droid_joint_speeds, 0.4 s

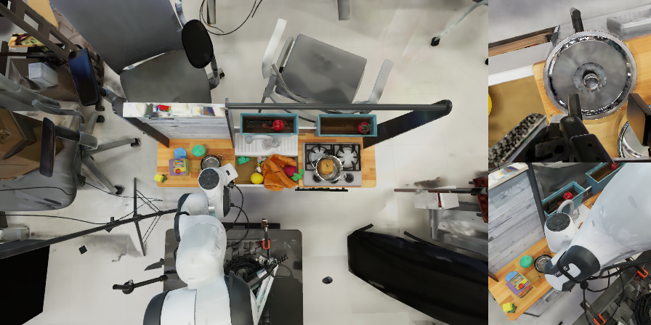R joints 13 43 -3 -120 2 163 20, 546 94 201, -1 -1 -100, 20 98 -1, 40. Camera 528 -16 1308, 10 0 -99, 4 -100 0

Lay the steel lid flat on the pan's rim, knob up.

[-0.01, 0.00, 0.00, 0.01, 0.00, -0.02, -0.01, 0.55]
